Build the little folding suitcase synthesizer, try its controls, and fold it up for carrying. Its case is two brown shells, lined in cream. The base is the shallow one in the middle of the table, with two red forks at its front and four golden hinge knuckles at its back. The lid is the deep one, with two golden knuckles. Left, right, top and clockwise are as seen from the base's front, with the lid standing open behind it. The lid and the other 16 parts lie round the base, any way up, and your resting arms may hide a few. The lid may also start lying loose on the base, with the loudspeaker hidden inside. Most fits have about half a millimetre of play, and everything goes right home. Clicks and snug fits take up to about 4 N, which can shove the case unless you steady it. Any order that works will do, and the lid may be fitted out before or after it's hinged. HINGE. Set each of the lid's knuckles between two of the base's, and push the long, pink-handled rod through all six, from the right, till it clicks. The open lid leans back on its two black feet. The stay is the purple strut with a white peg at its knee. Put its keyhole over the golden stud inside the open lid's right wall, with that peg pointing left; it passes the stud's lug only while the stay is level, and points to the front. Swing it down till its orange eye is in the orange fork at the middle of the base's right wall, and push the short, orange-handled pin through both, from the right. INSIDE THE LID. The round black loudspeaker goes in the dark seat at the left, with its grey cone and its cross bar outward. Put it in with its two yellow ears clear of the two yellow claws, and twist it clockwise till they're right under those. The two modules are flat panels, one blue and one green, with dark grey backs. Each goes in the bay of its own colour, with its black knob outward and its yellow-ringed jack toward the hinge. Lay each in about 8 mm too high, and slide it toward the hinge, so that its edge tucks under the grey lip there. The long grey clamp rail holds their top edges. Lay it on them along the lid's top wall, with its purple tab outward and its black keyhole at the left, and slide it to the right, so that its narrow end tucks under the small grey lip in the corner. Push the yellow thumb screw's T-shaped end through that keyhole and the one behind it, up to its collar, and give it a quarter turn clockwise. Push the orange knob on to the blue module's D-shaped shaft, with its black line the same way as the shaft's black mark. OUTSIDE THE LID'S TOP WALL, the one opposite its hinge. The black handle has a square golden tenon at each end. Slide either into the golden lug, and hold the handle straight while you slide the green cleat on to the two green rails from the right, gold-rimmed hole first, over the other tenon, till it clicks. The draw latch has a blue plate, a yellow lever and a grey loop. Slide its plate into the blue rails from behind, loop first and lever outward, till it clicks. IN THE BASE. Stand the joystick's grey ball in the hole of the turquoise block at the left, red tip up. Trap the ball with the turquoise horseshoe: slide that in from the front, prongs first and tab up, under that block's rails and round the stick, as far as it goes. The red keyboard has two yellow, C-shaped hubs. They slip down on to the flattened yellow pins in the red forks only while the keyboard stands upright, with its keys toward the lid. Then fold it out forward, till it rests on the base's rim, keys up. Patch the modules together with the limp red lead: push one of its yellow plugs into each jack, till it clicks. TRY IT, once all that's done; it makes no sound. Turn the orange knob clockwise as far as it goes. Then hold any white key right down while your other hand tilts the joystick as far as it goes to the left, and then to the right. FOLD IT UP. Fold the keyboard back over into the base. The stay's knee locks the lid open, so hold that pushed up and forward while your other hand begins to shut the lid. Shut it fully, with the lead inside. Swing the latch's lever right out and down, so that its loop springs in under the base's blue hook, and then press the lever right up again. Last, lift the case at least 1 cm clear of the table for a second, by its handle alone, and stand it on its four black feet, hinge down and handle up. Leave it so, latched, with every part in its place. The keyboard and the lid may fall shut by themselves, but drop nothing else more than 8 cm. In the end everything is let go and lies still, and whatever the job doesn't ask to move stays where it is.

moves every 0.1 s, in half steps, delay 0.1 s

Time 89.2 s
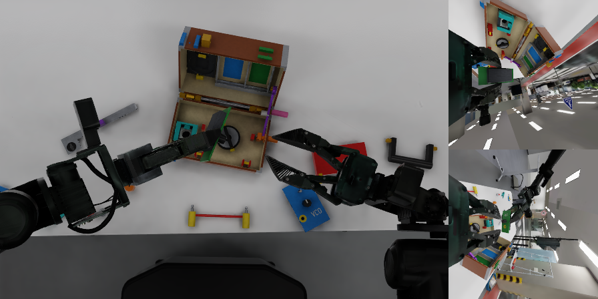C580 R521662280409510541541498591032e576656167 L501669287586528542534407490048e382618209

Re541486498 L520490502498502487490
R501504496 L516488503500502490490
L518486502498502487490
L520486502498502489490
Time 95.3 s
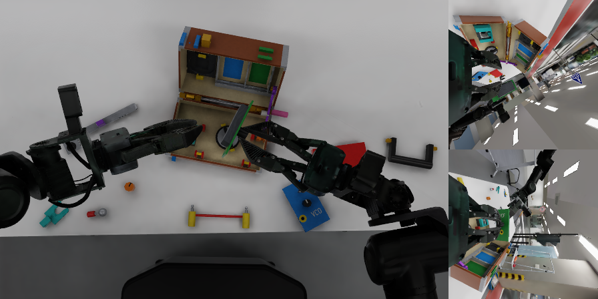C580 R510665287411507546546505588016e580654171 L491673291593518533533418453034e384619211

R507512516479522522490 L480532529531506520484e511514504
R507514514479522522490e490502480 L480532527531508518482e513518505
R506510513479520524490e495500483 L480534529531506516488
R502516511477518522490 L480536527531506518493
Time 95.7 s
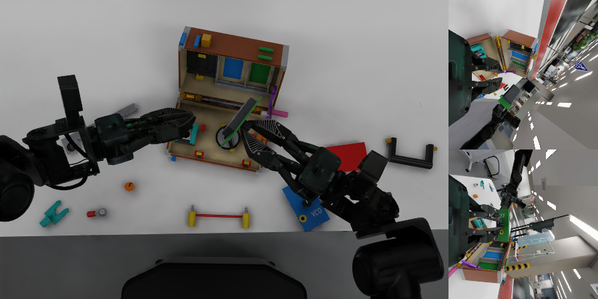C580 R511667290420500560557530576016e574656166 L487679298591524533541440431008e387621213

R502516513477520522490 L481538523529506518500
R504510513479520522490 L481536525529506518494
R506508513479520524490e499498485 L479534524531506520495
R506510513479522524490e509496487 L481534525531508520500
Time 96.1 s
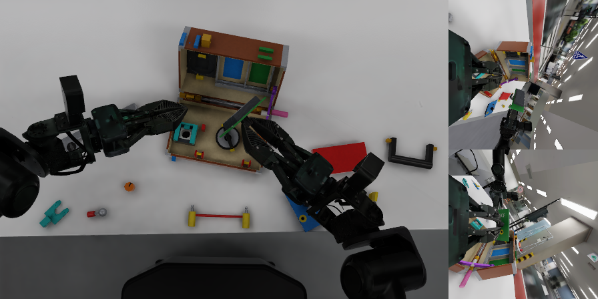C580 R512669293429498570561549563016e569657163 L484686302590528534543460419000e390623215

R502518509480520520490 L480534527531508518500
R500518508479518522490 L480534527531506518500
R502514513479520524490e492500490 L478536526531506518500
R505512515477520522490e501498494 L484550519524504515500
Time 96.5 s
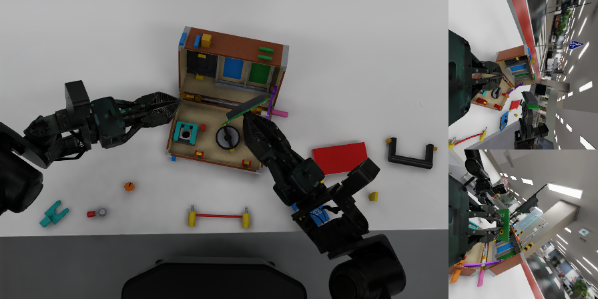C580 R514672297443498582558569542016e566657160 L480692309587532537541491409000e395627217

R500518508478518520490 L487564512514502511500
R500512510479518522490 L494564501505502507500
R502510513479520524490e487500495 L494556499
R506510513479522524490e498500500 L496544499
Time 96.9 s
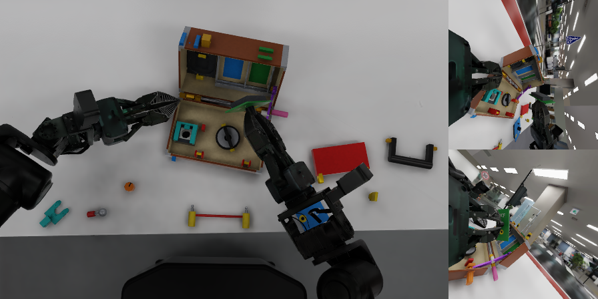C580 R515675299454503589552582524016e562657158 L479701311586534538540499408000e401631219

R498514510479518522490 L496540497
R498516510479518522490 L496526497
R502514513479520524490 L493524493
R504514513477520524490e491502506 L492524490
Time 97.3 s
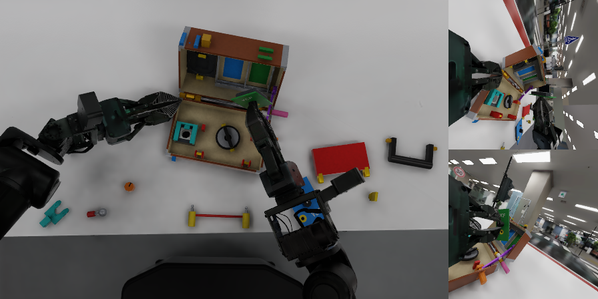C580 R515678302468511594537593502016e557658158 L479704312587532538540500408000e406634220

R504512513479520524490e502502511 L492524490
R496510511480518520490 L492524490
R496514511479518522490 L492524490
R499510514481518525490e492504519 L492524488
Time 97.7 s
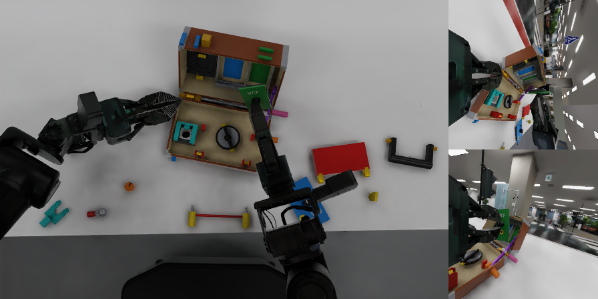C580 R517681305480521596520596483016e553658160 L479704312587532538540500408000e406634220

R501512515479520524490e505504527 L492524488
R495514513477518522490 L492524488
R493512515479516522490 L494524489
R499514526484512517490e505504546 L494524489
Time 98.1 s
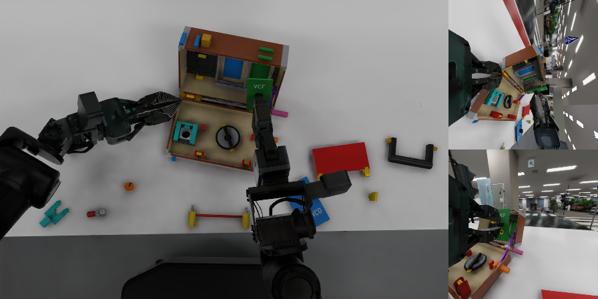C580 R518683308489532594502595468016e551659165 L479704312587532538540500408000e406634220

R500518533490508510490e513504549 L492524488
R502518531493504505490 L492524488
R499512516 L492524488
R502510513 L494524489
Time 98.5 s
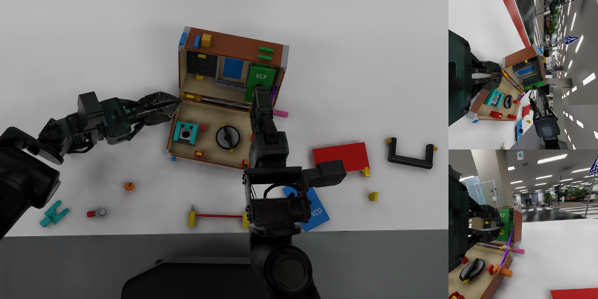C580 R519685314492537592493592462016e553659173 L479704312587532538540500408000e406634220

R501512515e535500531 L494524489
R501512515e544498537 L492524488
R499508514 L492524488
R498510512 L492524488
